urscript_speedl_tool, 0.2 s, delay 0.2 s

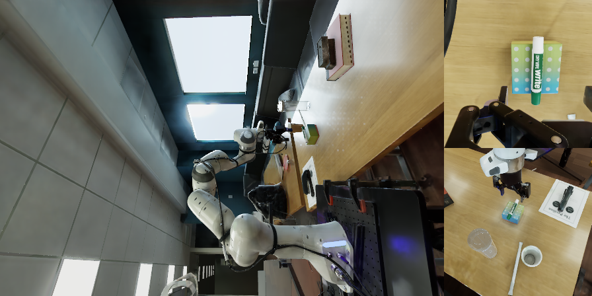R 1310 364 -232, -1 100 1, 88 1 47, 88. Camera 514, 99 -4 -12, 4 100 0

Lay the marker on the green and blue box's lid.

speedl(in_tool([-0.003, 0.001, -0.001, 0.00, 0.00, 0.00]), a=5)
rq_move(1)
